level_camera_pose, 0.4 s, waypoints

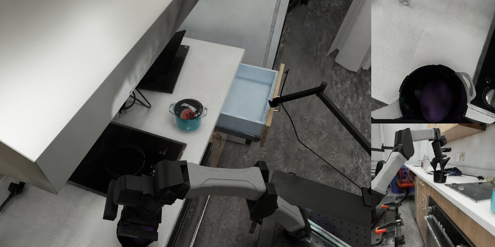R -104 786 318, -45 90 0, -1 0 100, 73. Camera 883, 0 75 66, 100 0 0
R474697330455590500499500600073

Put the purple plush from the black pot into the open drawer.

R466707329457590499498500600072
